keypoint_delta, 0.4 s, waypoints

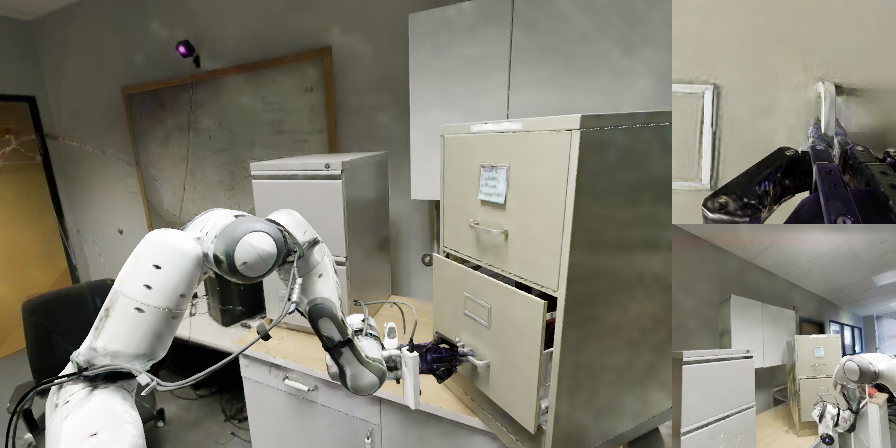R 293 541 789, 100 -1 3, 1 100 -1, 10. Camera 761, -1 24 97, 100 6 0

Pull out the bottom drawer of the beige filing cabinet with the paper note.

R406498465499512500499492501
